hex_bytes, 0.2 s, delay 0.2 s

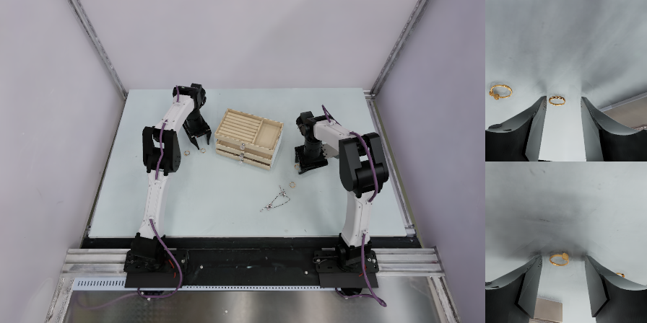R 216 938 536, 13 99 1, 14 -1 -99, 49. L -176 932 641, 0 100 1, 88 0 48, 37. Camera 952, -1 86 51, 100 1 0

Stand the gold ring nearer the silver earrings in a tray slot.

8008008008008008006E8800804805800800800910
